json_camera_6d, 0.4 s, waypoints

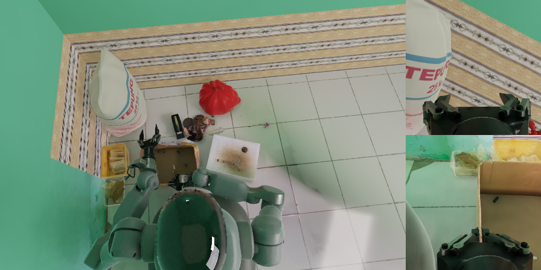R -207 292 1442, -68 26 69, -7 -96 28, 4. L -282 -38 1293, -9 -86 50, 87 -31 -38, 89. Camera 1584, -1 -34 -94
{"right": {"position": [-0.207, 0.292, 1.442], "rotation": [-0.728, -0.143, -0.671, -0.074, -0.956, 0.283], "gripper": 0.004}, "left": {"position": [-0.282, -0.038, 1.293], "rotation": [-0.485, -0.399, -0.778, 0.870, -0.308, -0.385], "gripper": 0.089}}

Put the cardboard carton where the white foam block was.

{"right": {"position": [-0.208, 0.305, 1.468], "rotation": [-0.729, -0.143, -0.670, -0.074, -0.956, 0.285], "gripper": 0.000}, "left": {"position": [-0.282, -0.037, 1.294], "rotation": [-0.485, -0.398, -0.779, 0.870, -0.306, -0.386], "gripper": 0.089}}
